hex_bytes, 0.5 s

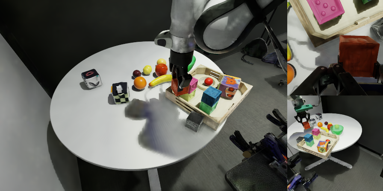R 103 398 440, -1 100 2, 27 3 -96, 48. Camera 554, -6 71 70, 100 8 0

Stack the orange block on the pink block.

A656657897FE7FA459E91
